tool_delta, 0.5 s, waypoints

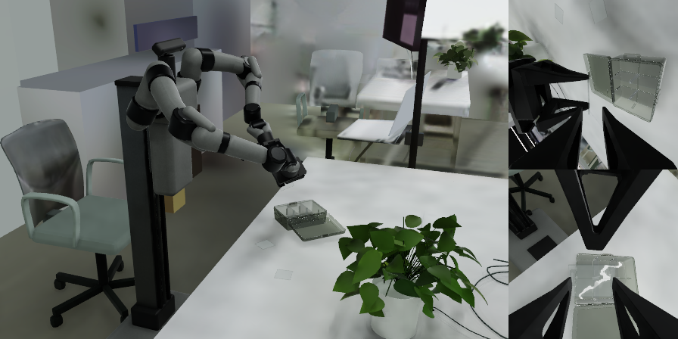R 105 656 1679, -10 71 69, 89 -25 38, 47. L 82 629 1725, 35 70 -63, -11 70 71, 23. Camera 829, 0 34 94, 100 0 0

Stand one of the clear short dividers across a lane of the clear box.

R500502499500501500496 L498494540501499500501
